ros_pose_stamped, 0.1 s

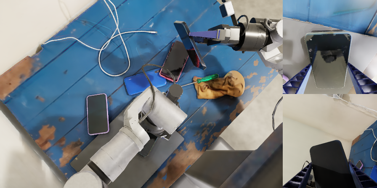R 400 -180 259, 71 69 15, 35 -15 -93, 80. L 279 89 57, -2 7 -100, -96 -28 0, 79. Camera 249 159 907, 17 -16 -97, -69 -72 0
right_pose: {position: {x: 0.3996, y: -0.1802, z: 0.2590}, orientation: {x: -0.634, y: 0.143, z: -0.415, w: 0.636}}
right_gripper: {position: 0.0796}
left_pose: {position: {x: 0.2792, y: 0.0887, z: 0.0565}, orientation: {x: -0.799, y: 0.600, z: 0.032, w: 0.021}}
left_gripper: {position: 0.0790}

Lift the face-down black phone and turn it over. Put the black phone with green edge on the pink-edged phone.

right_pose: {position: {x: 0.3959, y: -0.1823, z: 0.2658}, orientation: {x: -0.621, y: 0.157, z: -0.418, w: 0.644}}
right_gripper: {position: 0.0386}
left_pose: {position: {x: 0.2790, y: 0.0901, z: 0.0496}, orientation: {x: -0.799, y: 0.600, z: 0.033, w: 0.022}}
left_gripper: {position: 0.0378}
